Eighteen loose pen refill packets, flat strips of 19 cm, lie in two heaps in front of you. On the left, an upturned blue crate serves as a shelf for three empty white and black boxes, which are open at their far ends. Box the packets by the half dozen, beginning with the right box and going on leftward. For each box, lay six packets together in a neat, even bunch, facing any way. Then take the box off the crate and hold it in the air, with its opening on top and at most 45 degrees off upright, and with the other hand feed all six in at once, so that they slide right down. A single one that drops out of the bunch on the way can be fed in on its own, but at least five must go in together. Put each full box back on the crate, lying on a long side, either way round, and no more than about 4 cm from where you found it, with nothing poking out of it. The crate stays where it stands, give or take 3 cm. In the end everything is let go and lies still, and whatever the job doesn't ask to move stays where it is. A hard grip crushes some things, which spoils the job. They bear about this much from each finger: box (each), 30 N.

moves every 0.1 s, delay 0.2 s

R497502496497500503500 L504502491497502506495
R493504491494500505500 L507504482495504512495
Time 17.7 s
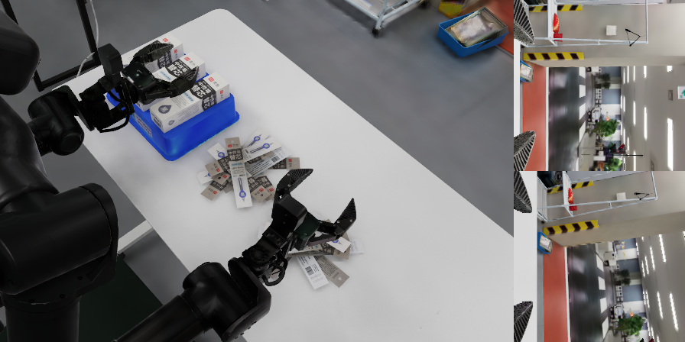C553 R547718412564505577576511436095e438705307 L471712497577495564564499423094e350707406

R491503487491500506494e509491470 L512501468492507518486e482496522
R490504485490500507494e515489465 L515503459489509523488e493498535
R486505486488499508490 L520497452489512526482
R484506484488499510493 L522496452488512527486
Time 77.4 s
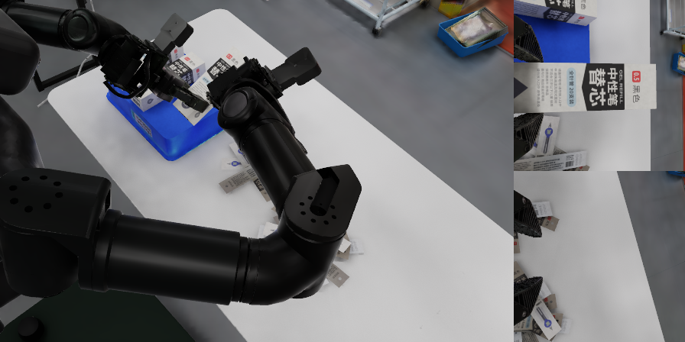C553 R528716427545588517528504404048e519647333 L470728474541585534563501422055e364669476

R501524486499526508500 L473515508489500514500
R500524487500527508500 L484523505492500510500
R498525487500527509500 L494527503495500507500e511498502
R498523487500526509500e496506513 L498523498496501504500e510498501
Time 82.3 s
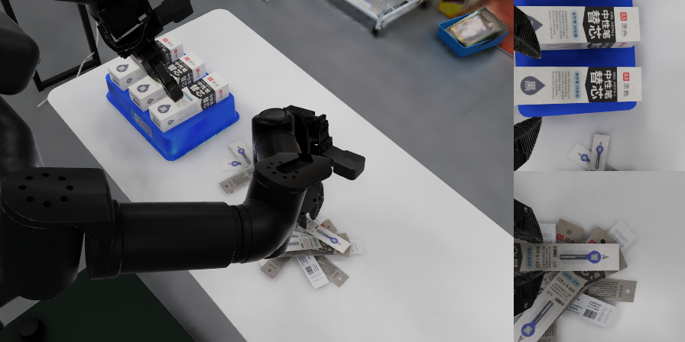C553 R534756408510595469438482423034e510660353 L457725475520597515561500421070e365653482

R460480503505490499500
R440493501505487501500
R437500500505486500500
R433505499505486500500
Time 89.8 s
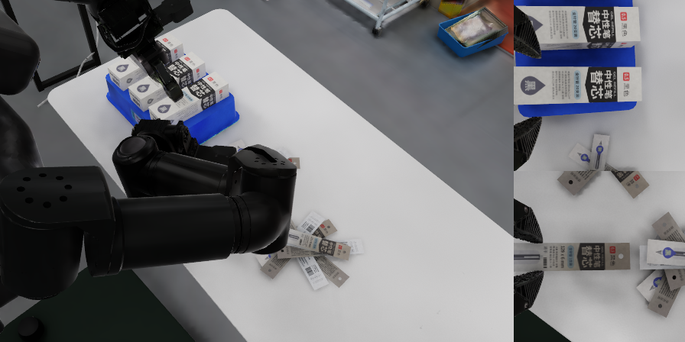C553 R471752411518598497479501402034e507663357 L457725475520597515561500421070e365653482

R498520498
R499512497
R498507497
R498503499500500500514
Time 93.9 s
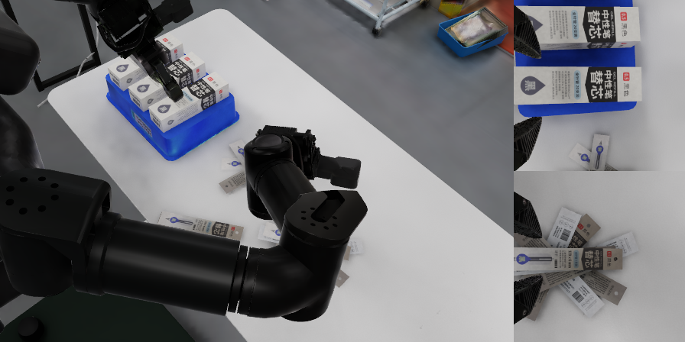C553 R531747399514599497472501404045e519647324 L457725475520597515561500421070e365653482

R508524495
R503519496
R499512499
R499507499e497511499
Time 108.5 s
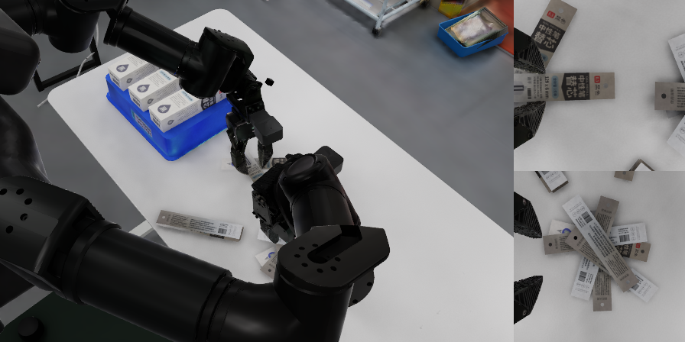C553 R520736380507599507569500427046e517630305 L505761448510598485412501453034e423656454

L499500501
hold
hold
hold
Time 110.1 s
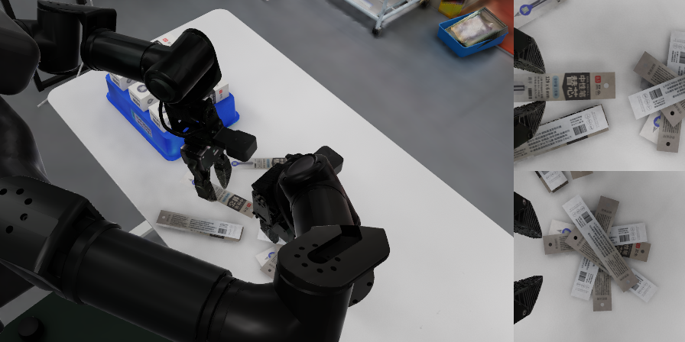C553 R520736380507599507569500427046e517630305 L484752422518598492452502412034e411673456

L472505462498477500500e478529491
L474511470498479502500e479523495
L479517484499486503500e485513499
L489518493500497502500
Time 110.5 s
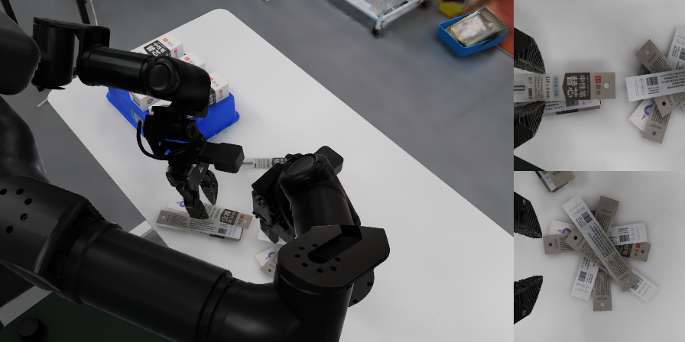C553 R520736380507599507569500427046e517630305 L478753411522597495474501403034e406680454

L500507501
L501502499
L501501499e504488509
L501501499e504486511
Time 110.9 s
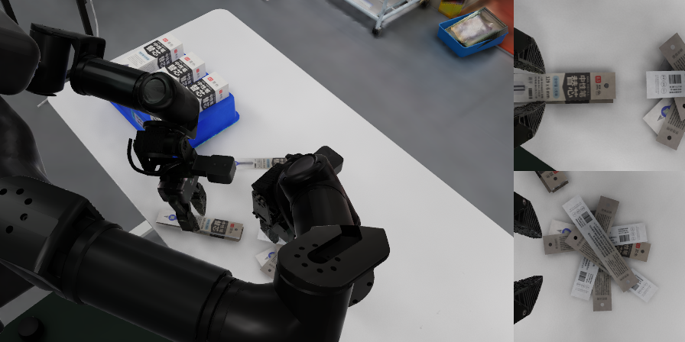C553 R520736380507599507569500427046e517630305 L474758410520598495477500403034e404682455

L502498504501500499514
L502498501500500500513
L501498499500500500510
L502498499
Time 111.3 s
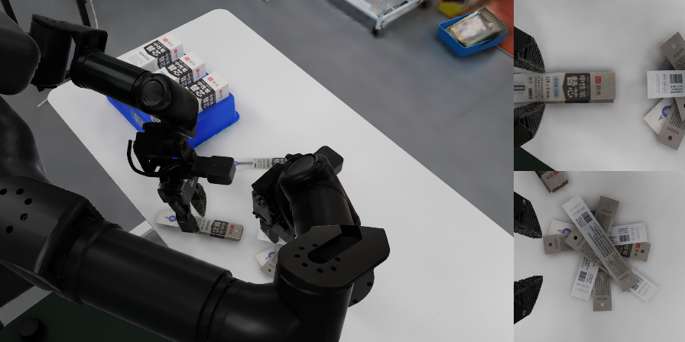C553 R520736380507599507569500427046e517630305 L474759410520598495477500403043e404679456

L502498498
L502499499
hold
hold
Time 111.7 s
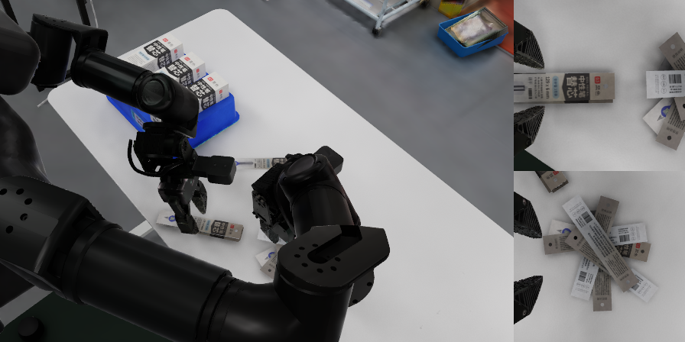C553 R520736380507599507569500427046e517630305 L475758409520598495477500403046e405679457

hold
L501488501
L501477502
L512473522500497497500
L521476541500493496500
L527483556501491496500e499475520
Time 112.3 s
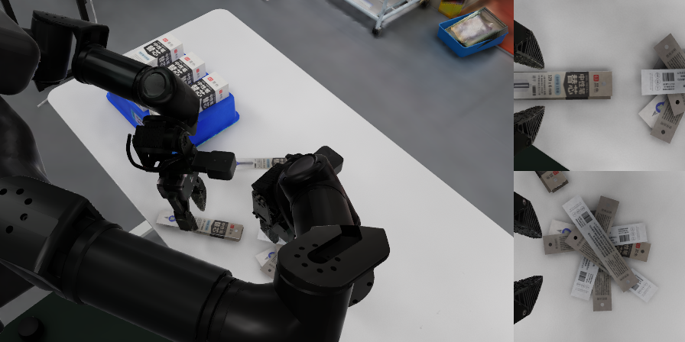C553 R520736380507599507569500427046e517630305 L476752410521598494477499403046e405676459

L530489558500492496500e501474517
L529492561501492496500
L526492558501491497500
L523492550501492497500
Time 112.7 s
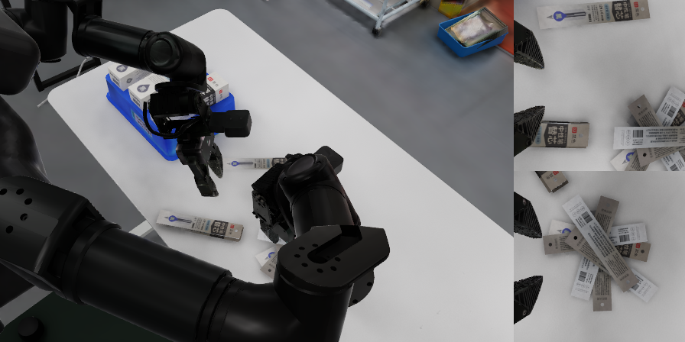C553 R520736380507599507569500427046e517630305 L487747432527596497488500401046e405668464

L521493545500493497500
L517494537500495498500
L514495533501495498500e506484504
L508496516
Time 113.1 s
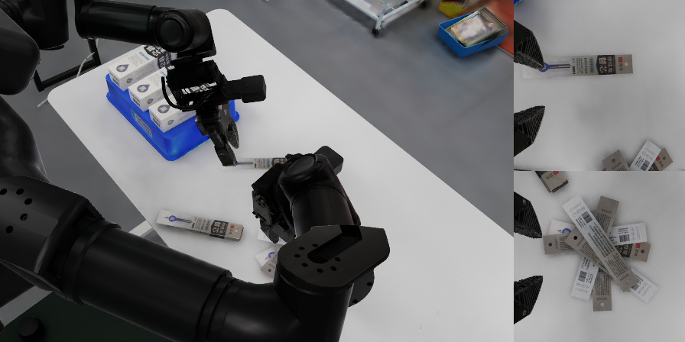C553 R520736380507599507569500427046e517630305 L496745449530595499498500400046e407663467

L501499507
L499501502
L499501502
hold
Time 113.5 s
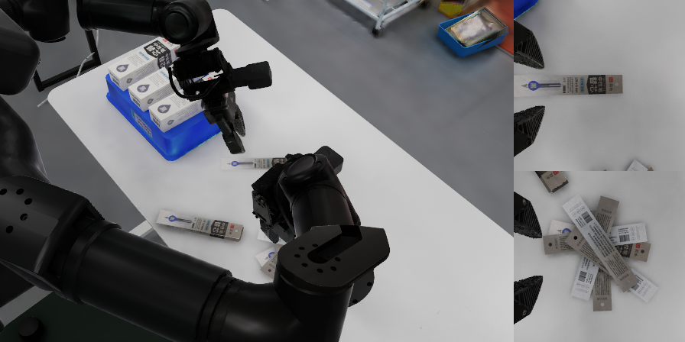C553 R520736380507599507569500427046e517630305 L498744453531595500500500400046e408660467

hold
L506509502
L512517502
L518525499
L521530498
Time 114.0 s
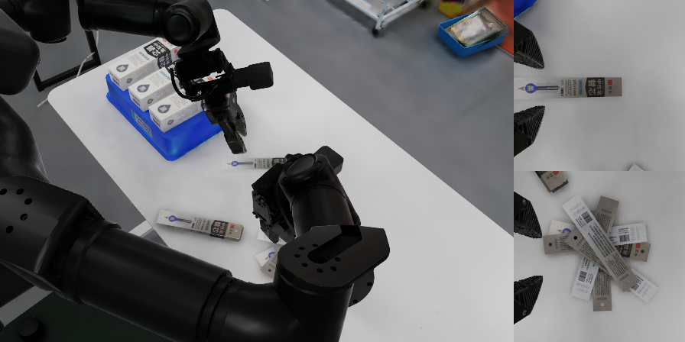C553 R520736380507599507569500427046e517630305 L501747454532595501500501400046e410660465

L517529499
L512526500
L506521500
L503517499
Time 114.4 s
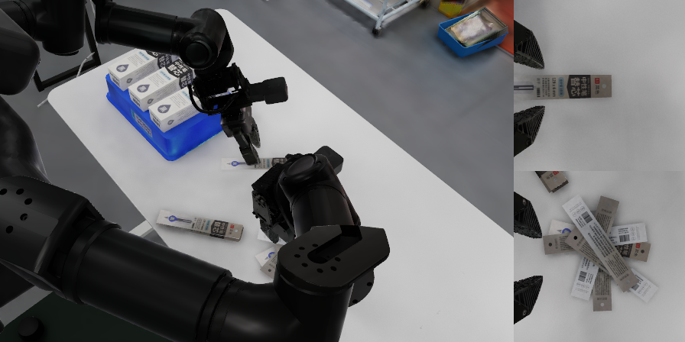C553 R520736380507599507569500427046e517630305 L508757454532595500500500400046e417661458

L501511499
L500506498
L500502498499500501483
L500501498499500501483
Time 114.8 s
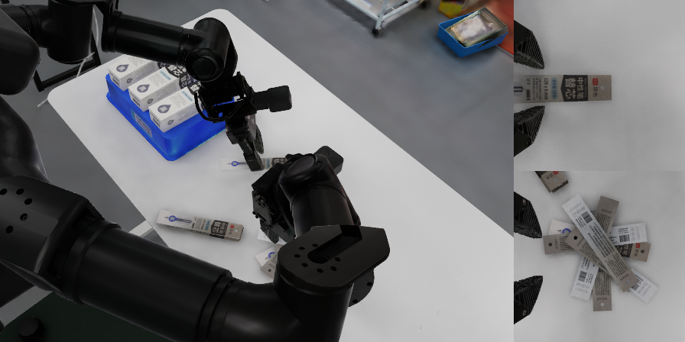C553 R520736380507599507569500427046e517630305 L509762454531595501500501400046e420662455

L500500500500500500486
L499501500500500500494
L498501500500500500495
L499501500500500500495
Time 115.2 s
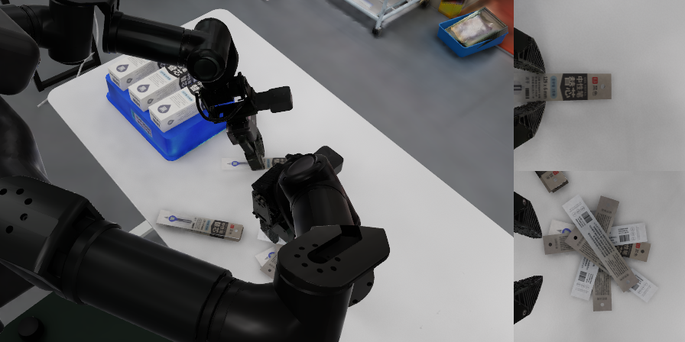C553 R520736380507599507569500427046e517630305 L509762454531595500500500400034e420662455

L499501500500500501505
hold
hold
hold
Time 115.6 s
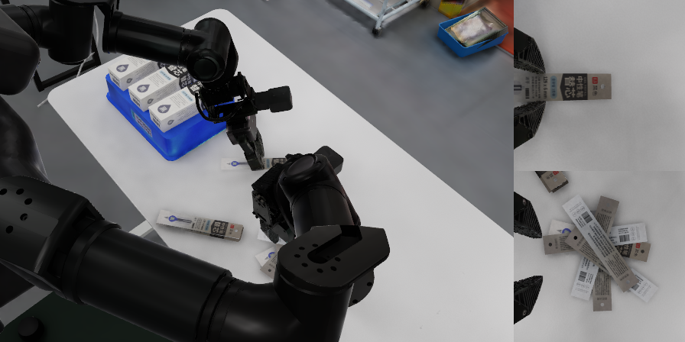C553 R520736380507599507569500427046e517630305 L509762454531595500500500400034e420662455

hold
L499489500
L499478500
L495466490500502499500
L488462479500504498500
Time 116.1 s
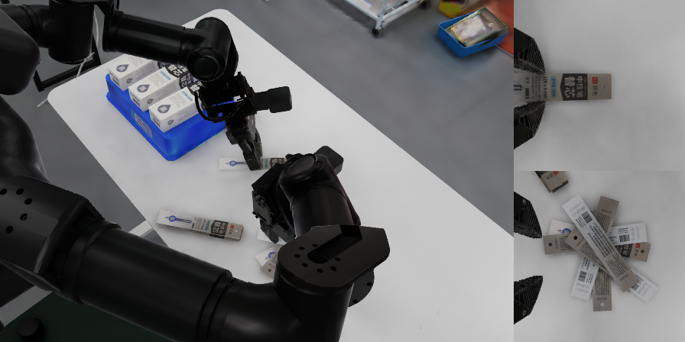C553 R520736380507599507569500427046e517630305 L508759453529596500500500400034e419662457

L476476462499507498500
L469492452499507499500
L462502446499508500500
L463501447499508500500
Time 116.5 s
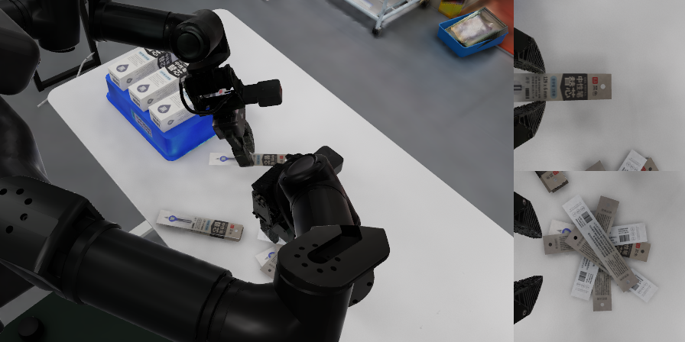C553 R520736380507599507569500427046e517630305 L499749442530595499494501400034e411663462

L464500450499507500500
L466499451499507500500
L469500456499506499500
L472502460499506499500
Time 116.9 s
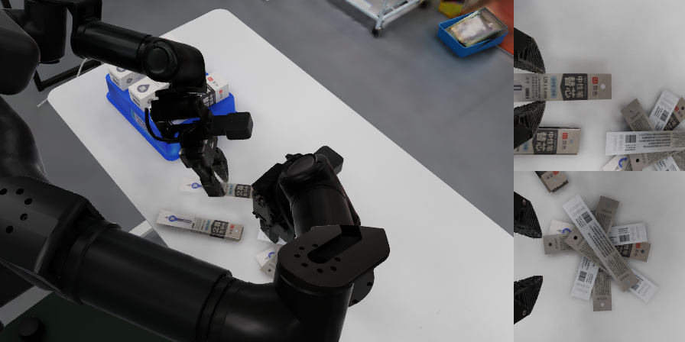C553 R520736380507599507569500427046e517630305 L485750422530595496484501401034e403672463

L478510471499504500500
L485516479499503500500
L492517491
L495515495
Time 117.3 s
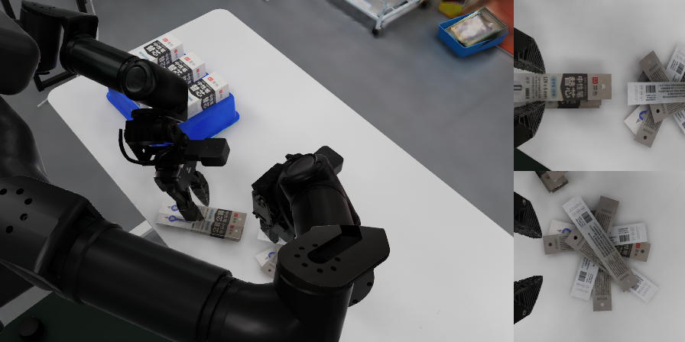C553 R520736380507599507569500427046e517630305 L476753411531595494479500402034e399677462

L499509499
L499505499
L500501500500500500514
L500500499500500500513
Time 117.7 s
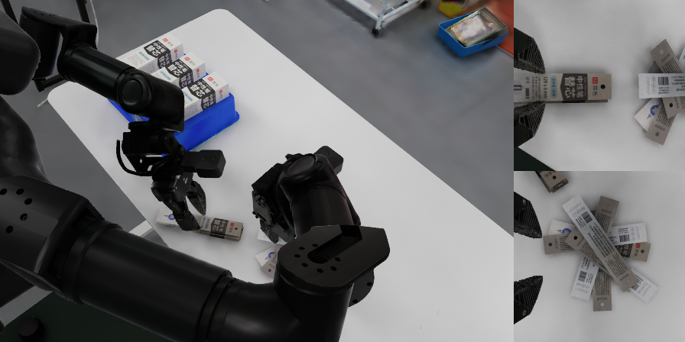C553 R520736380507599507569500427046e517630305 L475757410530595493478500402034e398679461

L500499499500500500511
hold
hold
hold
